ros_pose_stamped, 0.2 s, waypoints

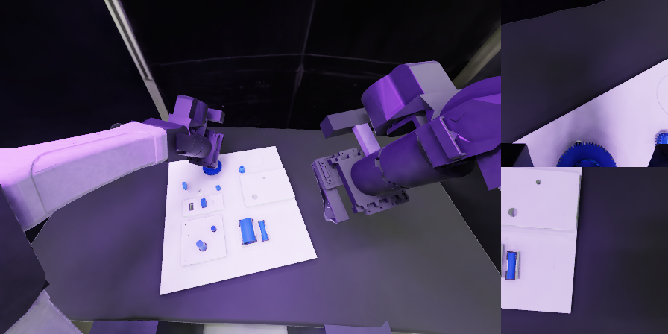R 248 -200 185, 28 8 -96, 29 -96 1, 74. L 455 109 49, 56 -17 -81, -29 -96 0, 30. Camera 121 -17 510, 57 0 -82, 1 -100 0
right_pose: {position: {x: 0.2484, y: -0.1997, z: 0.1849}, orientation: {x: -0.978, y: -0.144, z: -0.147, w: 0.018}}
right_gripper: {position: 0.0740}
left_pose: {position: {x: 0.4547, y: 0.1094, z: 0.0486}, orientation: {x: 0.942, y: -0.139, z: 0.302, w: 0.046}}
left_gripper: {position: 0.0296}

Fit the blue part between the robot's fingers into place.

right_pose: {position: {x: 0.2484, y: -0.1995, z: 0.1851}, orientation: {x: -0.978, y: -0.144, z: -0.147, w: 0.018}}
left_pose: {position: {x: 0.4414, y: 0.1148, z: 0.0582}, orientation: {x: 0.938, y: -0.138, z: 0.315, w: 0.049}}
left_gripper: {position: 0.0000}
